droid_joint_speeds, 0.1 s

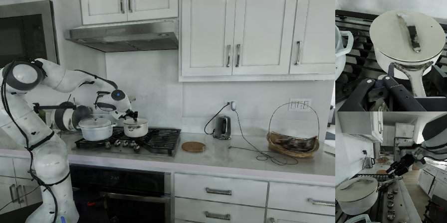R joints -1 -27 28 -144 85 145 86, 465 307 220, 44 71 -55, 85 -53 -1, 54. Camera 47 -817 473, 55 82 -17, 83 -56 -1

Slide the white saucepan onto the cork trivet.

[0.01, 0.06, -0.11, -0.01, 0.17, -0.10, -0.26, 0.37]
